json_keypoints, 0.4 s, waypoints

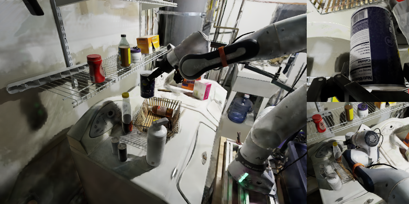R 588 -21 306, 70 -3 -72, 4 100 0, 82. Camera 261 662 628, 34 -78 -53, -90 -43 5
{"arm": {"points": [504.6, -16.5, 392.1, 586.1, -71.7, 306.4, 590.5, 30.6, 306.0]}}

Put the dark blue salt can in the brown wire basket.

{"arm": {"points": [475.2, -37.1, 337.4, 557.2, -75.2, 252.7, 562.1, -13.6, 252.3]}}
